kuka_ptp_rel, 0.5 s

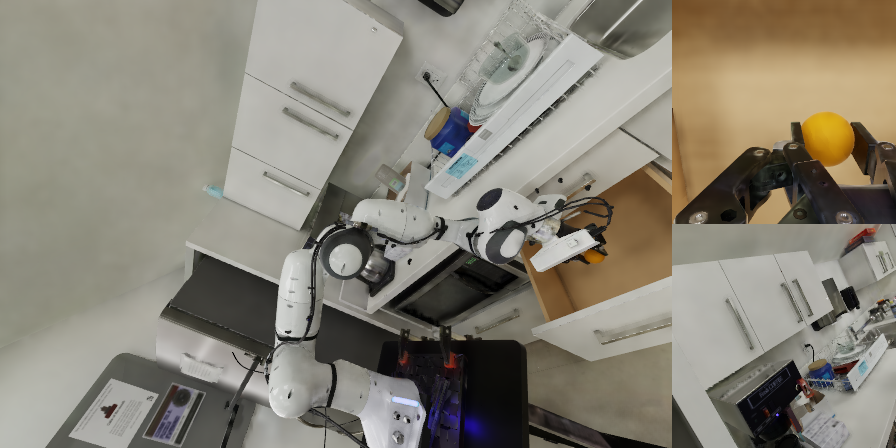R joints -36 70 -1 -95 1 166 -54, 473 -353 -211, -1 -1 -100, -25 97 -1, 39. Camera -19 -764 544, 50 85 -16, 30 -34 -89

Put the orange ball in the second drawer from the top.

PTP_REL {A1 0.08, A2 18.06, A3 0.18, A4 22.08, A5 -0.09, A6 -3.87, A7 -0.40}
GRIP(38.9)
